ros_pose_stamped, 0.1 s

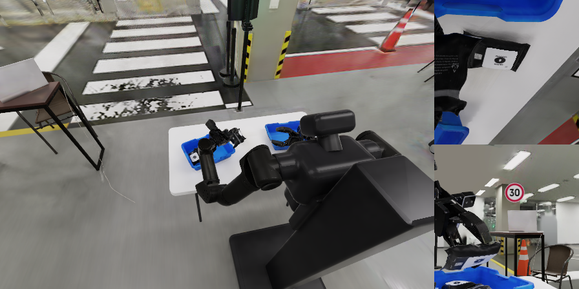R 410 -24 227, 39 92 4, 2 4 -100, 99. L 504 194 171, 58 -55 -60, 15 -66 74, 71. Camera -338 451 1059, 65 -12 -75, -18 -98 0
right_pose: {position: {x: 0.4098, y: -0.0237, z: 0.2272}, orientation: {x: -0.679, y: 0.138, z: -0.146, w: 0.707}}
right_gripper: {position: 0.0985}
left_pose: {position: {x: 0.5036, y: 0.1942, z: 0.1706}, orientation: {x: 0.875, y: 0.190, z: 0.250, w: 0.368}}
left_gripper: {position: 0.0707}

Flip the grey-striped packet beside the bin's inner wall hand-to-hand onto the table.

right_pose: {position: {x: 0.4099, y: -0.0237, z: 0.2272}, orientation: {x: -0.679, y: 0.138, z: -0.146, w: 0.706}}
right_gripper: {position: 0.0977}
left_pose: {position: {x: 0.4981, y: 0.1555, z: 0.1844}, orientation: {x: 0.827, y: 0.191, z: 0.243, w: 0.470}}
left_gripper: {position: 0.0536}
